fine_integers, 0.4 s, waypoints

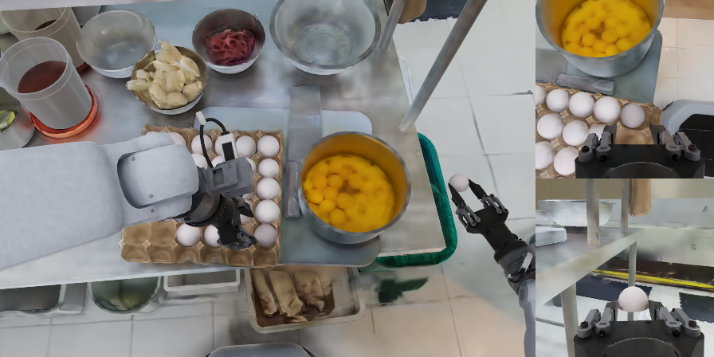R 466 -502 -55, 94 26 -22, 28 -96 4, 42. L 339 -25 131, 4 -35 -93, -99 -10 0, 48. Camera 118 -36 865, 39 -3 -92, -7 -100 0
46575,-50175,-5517,-23153,-3671,-18653,4183,33929,-2541,13107,21326,-19250,3967,4763

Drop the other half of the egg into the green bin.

46621,-46544,-20952,-23559,-2975,-18284,0,33912,-2537,13089,21323,-19261,3980,4672
